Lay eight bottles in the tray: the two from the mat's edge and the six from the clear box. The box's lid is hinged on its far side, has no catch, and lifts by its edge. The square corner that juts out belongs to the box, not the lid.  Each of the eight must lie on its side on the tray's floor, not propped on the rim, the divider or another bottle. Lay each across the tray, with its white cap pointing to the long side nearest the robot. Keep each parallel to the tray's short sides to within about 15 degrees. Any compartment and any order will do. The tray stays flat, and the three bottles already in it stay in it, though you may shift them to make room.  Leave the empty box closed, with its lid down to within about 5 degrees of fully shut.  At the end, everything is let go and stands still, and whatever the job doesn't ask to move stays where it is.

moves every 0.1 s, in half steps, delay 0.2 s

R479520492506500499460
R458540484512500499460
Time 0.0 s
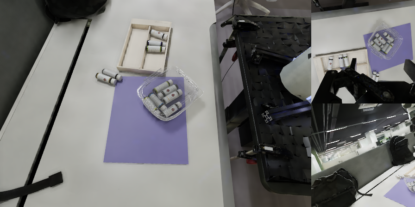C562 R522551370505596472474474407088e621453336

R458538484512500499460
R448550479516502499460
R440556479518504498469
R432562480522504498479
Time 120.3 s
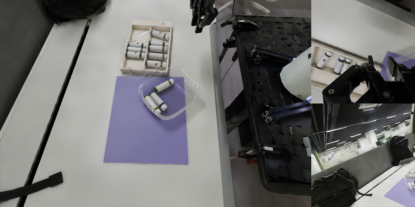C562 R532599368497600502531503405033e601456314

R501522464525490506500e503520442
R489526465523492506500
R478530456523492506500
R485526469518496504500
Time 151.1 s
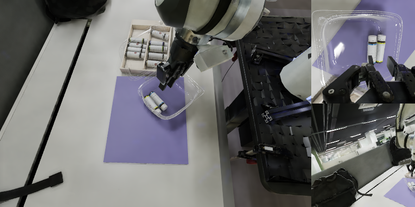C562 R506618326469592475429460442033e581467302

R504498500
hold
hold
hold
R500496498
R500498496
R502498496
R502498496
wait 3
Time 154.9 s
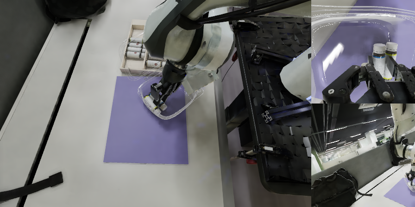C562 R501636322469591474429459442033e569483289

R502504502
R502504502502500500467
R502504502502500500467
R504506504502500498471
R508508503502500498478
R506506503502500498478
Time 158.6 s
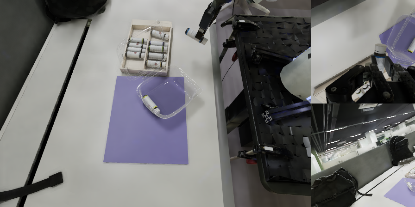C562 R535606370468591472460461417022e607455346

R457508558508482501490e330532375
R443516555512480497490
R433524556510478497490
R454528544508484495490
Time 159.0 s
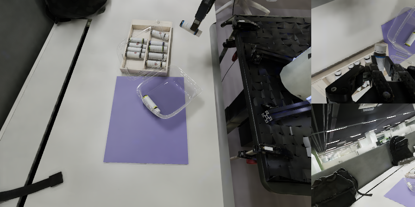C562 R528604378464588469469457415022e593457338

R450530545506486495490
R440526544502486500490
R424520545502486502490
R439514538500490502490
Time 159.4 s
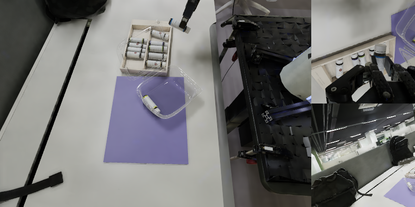C562 R518608385467589469477461411022e574465330

R435514538502490502490
R429514539500488504490
R418514544501486506490
R435510536500490504490
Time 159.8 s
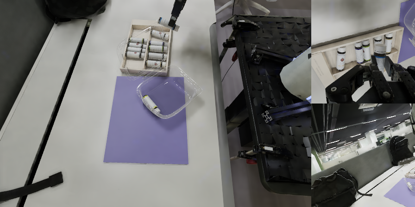C562 R510611390468589468481461410022e565472330

R431512540502490504490
R427510541502488504490
R414510544501486506490e457550536
R431506536500490504490e469538533
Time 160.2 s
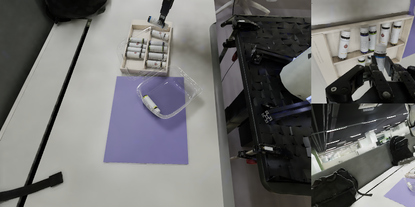C562 R501613395468589467487461409022e557479333

R431508538500490504490
R435506536500490504490
R433504534500488504490
R437502532500488504490
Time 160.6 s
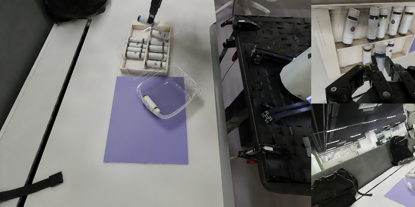C562 R491616401468588465493461408022e552485337

R452498525500492502490
R465504513500492502490
R474506504500494502490
R478506500500494504490
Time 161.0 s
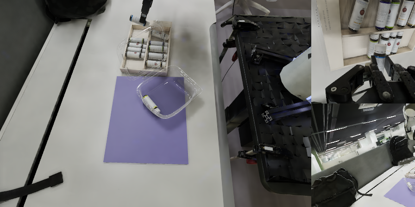C562 R484618404468588464498461408022e549491341

R480504498500494504490
R480502500500496504490
R480500500
R480498500500496504490
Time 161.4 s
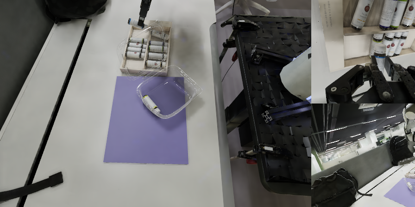C562 R482622404469588463500461408022e547494342

R482496500
R484490501
R488486503
R488482503
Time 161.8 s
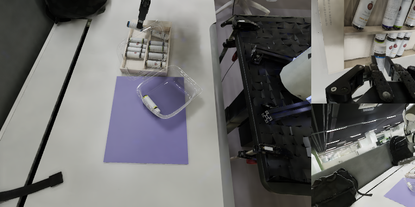C562 R481625403469587463502461408022e546496342

R490480503
R490480501
R490480501
R492480499
R496482498
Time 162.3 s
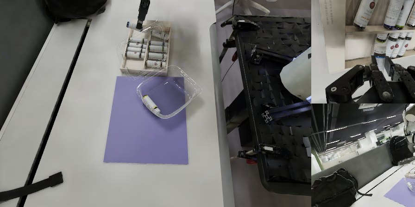C562 R480625404469588463502462408022e546497342

R500484498
R502486498
R504490498
R506494497
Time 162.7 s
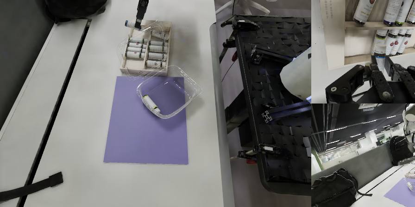C562 R479623404468587463503462408022e546496342

R506498497
R508502495
R506502497
R504502498
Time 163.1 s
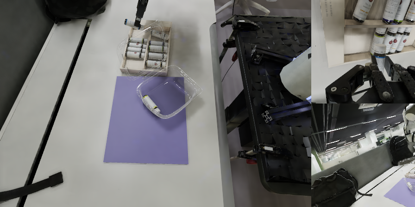C562 R479622404467587463503462408022e546496342

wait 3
R502518498
R504536496
R504550498
R500562500
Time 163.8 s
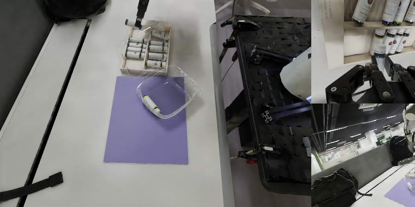C562 R480623403468587462502461408022e546496342

R499558508
R497550514
R502538518506500503490
R504528520506502503490
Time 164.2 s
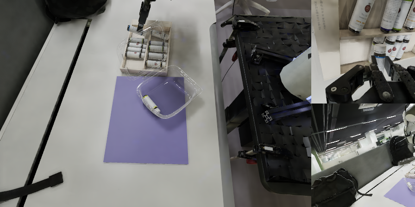C562 R482628401469587461502459409022e545497342

R508522519506502503490
R512518517506502503490
R509516515506500497490
R505516516505500491490
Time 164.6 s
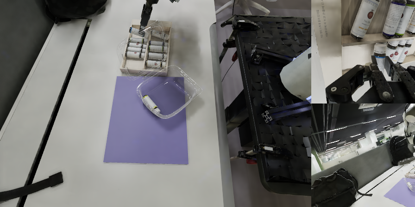C562 R484630401470587461502459409022e545498343

R501516516505500484490
R499518516504500474490
R497524516501500464490
R497530514500500460490
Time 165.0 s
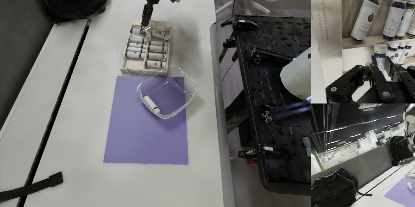C562 R484629401474588461500459409022e544499343

R495538516501500464490
R494544519503500468490
R494546519503498470490
R496544518502498474490
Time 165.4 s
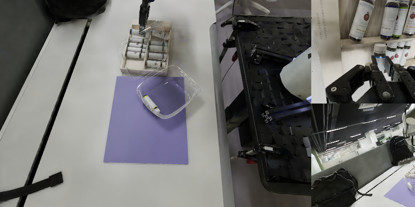C562 R483631401486590459494458409022e543503343

R495538516502498480490
R497536514503500486490
R499534510501500488490
R501528510501500490490
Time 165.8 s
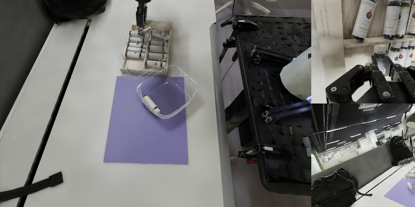C562 R483633402492591459492459409022e541507343

R501524510501500492490
R501520512501500492490
R501516510501500494490
R499512508
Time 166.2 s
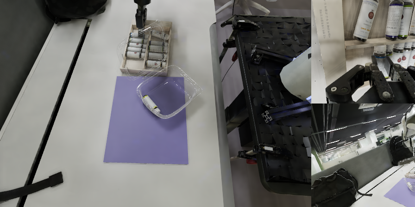C562 R483635402494591460490459409022e541509344

R499506506
R498502504
hold
hold
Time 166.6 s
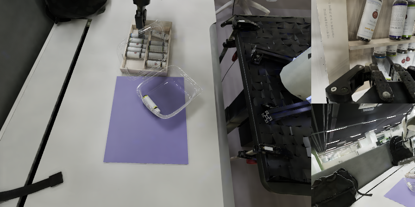C562 R483635403496591459490459409022e540511344

hold
R502502502502500500514
R502502502502500500508
R502502502502500500508
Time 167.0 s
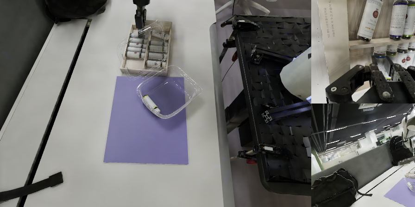C562 R483635403496591459490459409022e540511344

hold
hold
R496498498
R496498498
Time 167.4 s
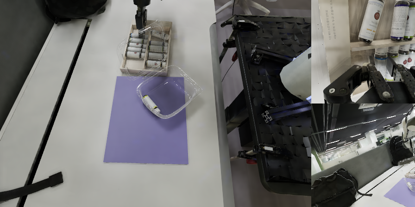C562 R483636403496591460490460409030e540511344

hold
hold
hold
R503470510
R504442522
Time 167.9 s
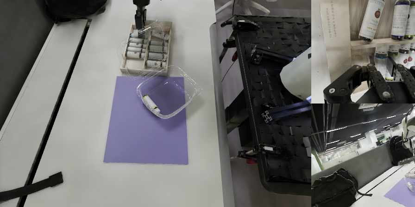C562 R483636403496592460490460409030e540511344

R511402535498508500500
R517368537494514501500
R547356508488522503500
R578358475486526503500
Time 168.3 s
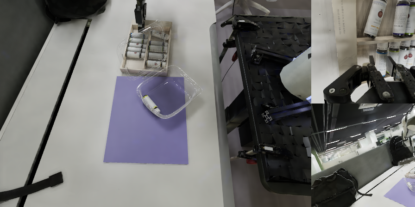C562 R483628410496593464488463408030e542507344

R595388443486524503500
R601416418486520503500e570368453
R596438405486518503500e574378455
R575458419490514503500
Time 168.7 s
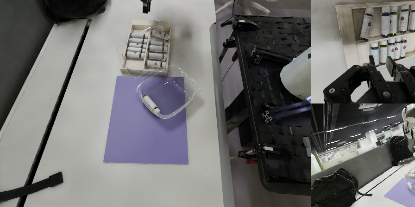C562 R494610409491592462477461411030e548493340

R572460427492514503500
R574456431492514505500
R580452430492514505500
R567456440494512505500
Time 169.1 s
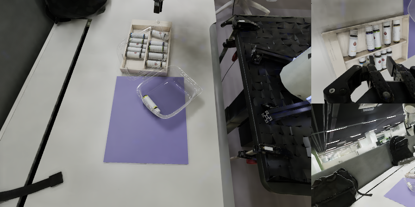C562 R503606402489591461472459413030e554483335

R567454438493514507500
R568454435493514507500
R576452431493516507500
R561458438493512507500
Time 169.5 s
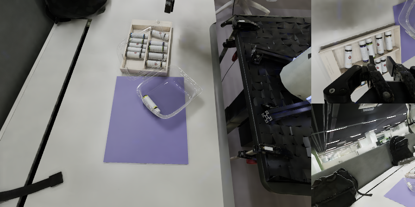C562 R514601395486591461466459416030e564472331

R560456434493512507500e638412519
R562456432493514507500e671408542
R555452439493514509500
R546462431489512511500
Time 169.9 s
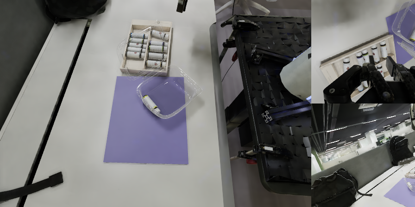C562 R523597391486592463461461417030e576464330

R530476433483510514500e607458522
R533488421483514512500e542488452
R541490418489516507500
R544482414494518505500
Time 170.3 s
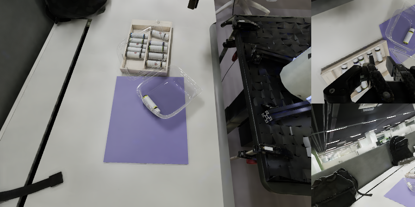C562 R530591382479589459457454422030e592457327

R536478438502512504500
R518486438506512503500
R500494432507514505500
R488504415503518506500
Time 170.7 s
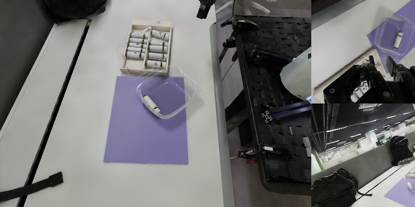C562 R535591372476588459451452427030e593458316

R490502433503514506500
R476510438500514504500
R460514441501516506500
R444524437499518506500e502518458
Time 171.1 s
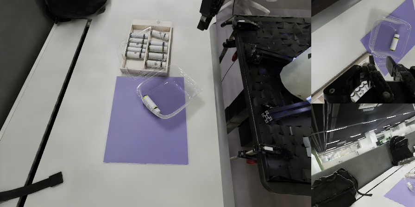C562 R534593361473588461447453430030e594461303

R451522450498514504500
R449528450500514504500
R443530451500516504500
R435534444501518506500
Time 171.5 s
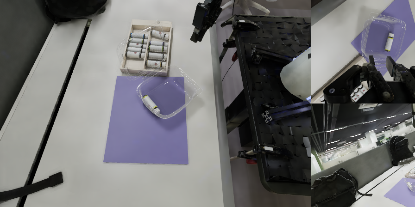C562 R527597351469587462442451434030e594463297

R443528449499514506500
R437526446497514506500
R431526444497516506500
R422530439495516507500
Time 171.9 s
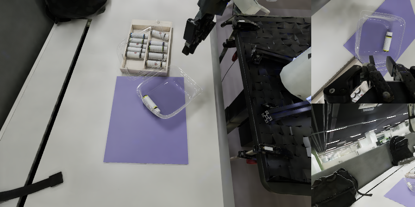C562 R522602344467588465439452437030e593465295

R431524450495514507500
R431526452495514507500
R432524456495516509500
R434526456495516509500
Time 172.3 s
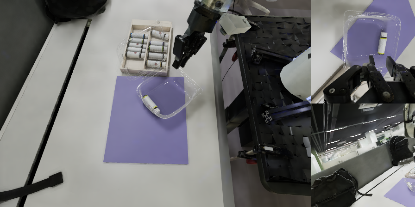C562 R514607336465588467436452440030e590466294

R440524461497514506500
R454516478498510504500
R461518490500510504500
R465520495500510504500
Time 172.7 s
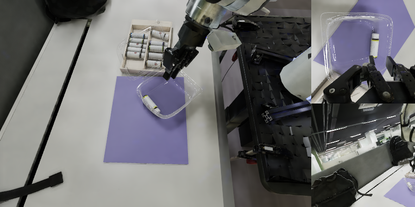C562 R508611328462586466434449445030e587469292

R468522497500510504500
R472522497500508504500
R472520499500508504500
R472520497500508504500
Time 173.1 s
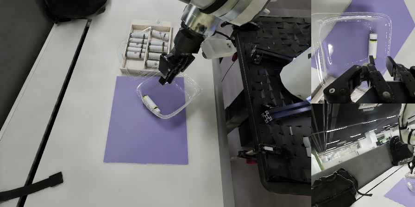C562 R505613327461586467432449447030e585471290

R472518497500508504500
R474518496498506504500
R476514498498506504500
R478510500498504504500
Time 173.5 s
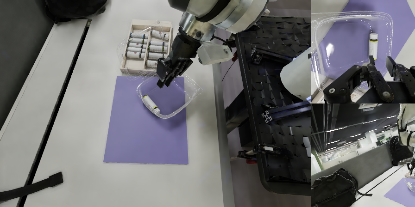C562 R504616326460586469431449448030e583474287

R480504500498504504500
R482502500498504504500
R482500500497504506500
R484500499497504506500
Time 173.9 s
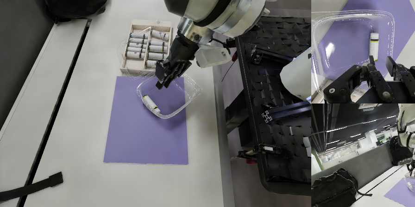C562 R503617326460587470431450448030e582475286

R486502499
R490502499
R494500499
hold
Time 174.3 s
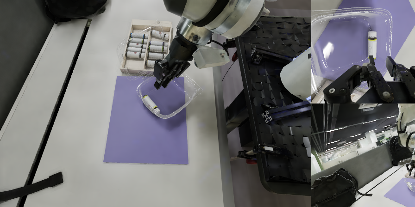C562 R501617326458585470430448451030e582476286

hold
hold
hold
hold
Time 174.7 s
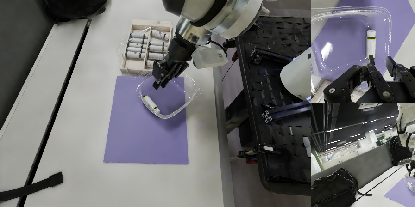C562 R501617326457585469431447450030e581476286

R491522495500498500500
R481546490500496500500
R473564488
R471572491504496498500
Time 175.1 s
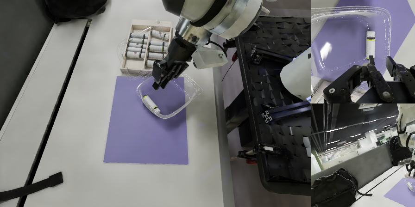C562 R500619325457584468432446450030e579478285

R473568494504496498500
R480552498504496498500e466552479
R482542498
R484532497
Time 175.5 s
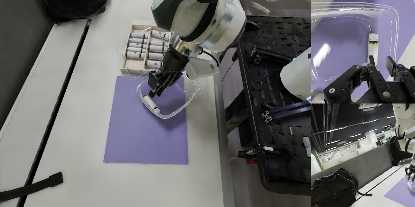C562 R497628323458584467433447449030e574485282

R486526495
R487524495
R489520495
R492520497
